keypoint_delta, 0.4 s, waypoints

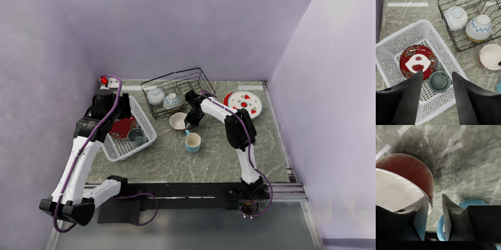R 18 916 534, -17 98 14, 83 22 -52, 24. L -271 652 472, -1 51 86, 100 0 1, 51. Camera 969, 1 86 51, 100 -1 0

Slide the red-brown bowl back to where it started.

R500484500497498507503502501 L500500500496501500505501500
